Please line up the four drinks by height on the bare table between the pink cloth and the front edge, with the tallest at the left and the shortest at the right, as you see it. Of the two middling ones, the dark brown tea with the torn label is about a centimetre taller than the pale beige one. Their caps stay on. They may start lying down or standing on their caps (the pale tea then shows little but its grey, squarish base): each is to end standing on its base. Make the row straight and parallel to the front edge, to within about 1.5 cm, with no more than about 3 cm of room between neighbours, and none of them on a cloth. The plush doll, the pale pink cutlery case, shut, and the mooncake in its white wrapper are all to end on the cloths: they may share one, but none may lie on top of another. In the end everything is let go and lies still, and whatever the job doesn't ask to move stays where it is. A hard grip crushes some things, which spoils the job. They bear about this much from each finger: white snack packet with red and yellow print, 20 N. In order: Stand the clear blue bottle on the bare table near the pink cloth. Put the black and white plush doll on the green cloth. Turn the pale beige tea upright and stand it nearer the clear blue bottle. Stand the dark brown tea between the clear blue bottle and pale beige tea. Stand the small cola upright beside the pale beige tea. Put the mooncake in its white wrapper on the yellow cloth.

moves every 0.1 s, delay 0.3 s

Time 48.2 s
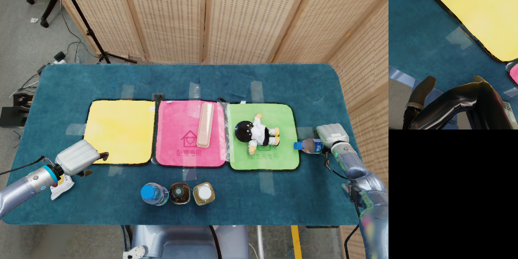C570 R626704311479596481501519598058e595600239 L419682284530591471570500572050e390580232

R453468481504503522490
R449473477504502524490
R448476476505502525490
R447480474505502525490
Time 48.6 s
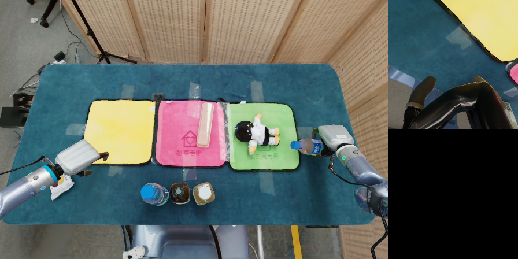C570 R611692304455588486501516599058e600586236 L419682284530591471570500572050e390580232

R446483473505502526490
R445486473505501526490
R445488473504501527490
R443492473504501528490
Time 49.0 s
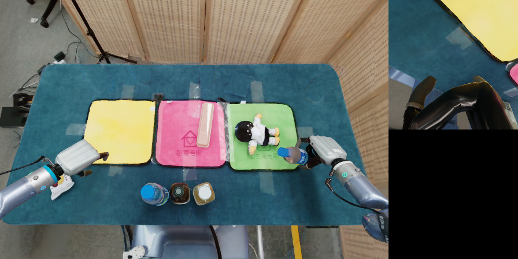C570 R589685293426566492500511599058e605581228 L419682284530591471570500572050e390580232

R443494472504500527490
R442497472504500527490
R441499472504500527490
R442504473504500527490
